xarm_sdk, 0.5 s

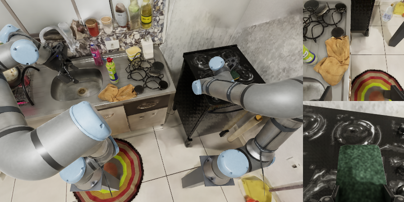R 573 -534 183, 29 -60 -74, -90 -44 0, 65. L 429 383 386, 8 -47 -88, -98 -21 3, 87. Camera -128 30 1039, 52 -3 -85, -3 -100 2
right.set_servo_cartesian([573.2, -534.4, 182.6, 179.7, -41.9, -63.4])
right.set_gripper_position(634)
left.set_servo_cartesian([429.3, 382.5, 385.6, 178.2, -28.7, -76.7])
left.set_gripper_position(848)

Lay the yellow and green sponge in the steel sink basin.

right.set_servo_cartesian([573.2, -534.3, 182.5, 179.6, -41.9, -63.4])
right.set_gripper_position(238)
left.set_servo_cartesian([436.4, 374.9, 371.2, 179.9, -32.1, -87.7])
